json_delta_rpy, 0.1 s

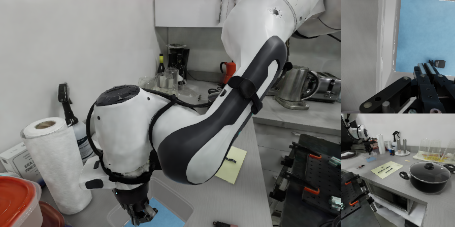R 475 511 62, 1 0 -100, -100 -8 -1, 6. Camera 259 645 495, 56 -69 -47, -77 -63 1

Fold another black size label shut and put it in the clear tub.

{"arm": {"position": {"x": -0.1, "y": 0.2, "z": -3.0}, "grip": 0.00}}
